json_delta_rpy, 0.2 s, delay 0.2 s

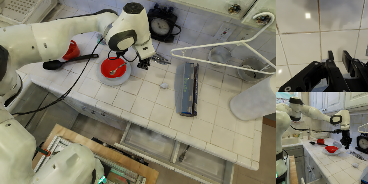R 584 -43 117, 2 -18 -98, 100 -1 3, 23. Camera 166 -173 811, 35 15 -93, 40 -92 0

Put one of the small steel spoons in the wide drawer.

{"arm": {"position": {"x": 49.2, "y": -12.8, "z": -11.7}, "rotation": {"roll": 3.0, "pitch": 0.2, "yaw": -0.4}, "grip": 0.25}}
